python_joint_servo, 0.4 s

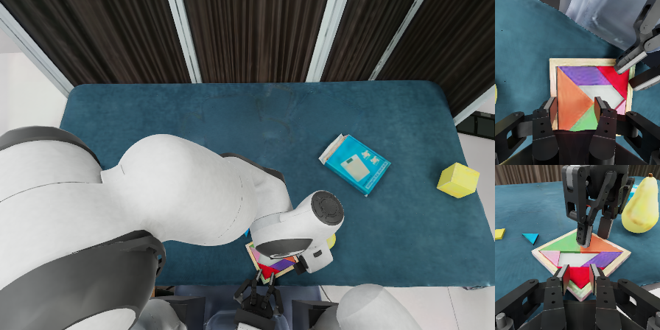R joints 124 25 -20 -160 -57 123 133, 133 -47 25, 87 -25 -42, -27 -96 1, 27. L joints -11 19 -43 -145 23 146 32, 209 -98 33, -11 15 -98, -46 87 19, 46. Camera 103 -9 866, 40 2 -91, 3 -100 -1
right.servo_j([2.168, 0.432, -0.348, -2.796, -1.002, 2.153, 2.318])
right.gripper.move(0.027)
left.servo_j([-0.199, 0.332, -0.754, -2.531, 0.407, 2.546, 0.550])
left.gripper.move(0.046)

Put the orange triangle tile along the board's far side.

right.servo_j([2.142, 0.485, -0.338, -2.782, -1.019, 2.266, 2.340])
left.servo_j([-0.066, 0.205, -0.781, -2.657, 0.372, 2.669, 0.670])
